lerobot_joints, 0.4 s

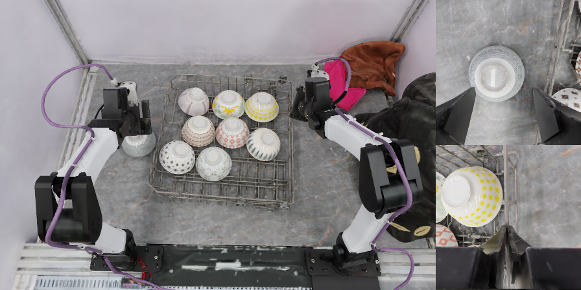R joints 12 102 65 -2 4 22, 466 -195 107, 76 11 -64, -7 -96 -26, 5. L joints 0 86 57 -18 -2 -2, 386 313 123, 68 3 -74, 6 -100 0, 73. Camera -143 26 978, 48 2 -88, 2 -100 -2
{"right_j1.pos": 12.4, "right_j2.pos": 102.4, "right_j3.pos": 65.4, "right_j4.pos": -2.4, "right_j5.pos": 4.0, "right_j6.pos": 22.5, "right_grip.pos": 6, "left_j1.pos": -0.1, "left_j2.pos": 86.0, "left_j3.pos": 56.7, "left_j4.pos": -18.2, "left_j5.pos": -2.5, "left_j6.pos": -2.3, "left_grip.pos": 86}

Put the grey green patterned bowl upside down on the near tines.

{"right_j1.pos": 12.4, "right_j2.pos": 102.4, "right_j3.pos": 65.4, "right_j4.pos": -2.4, "right_j5.pos": 4.0, "right_j6.pos": 22.5, "right_grip.pos": 0, "left_j1.pos": 2.0, "left_j2.pos": 88.9, "left_j3.pos": 54.2, "left_j4.pos": -9.3, "left_j5.pos": -0.7, "left_j6.pos": -0.4, "left_grip.pos": 87}
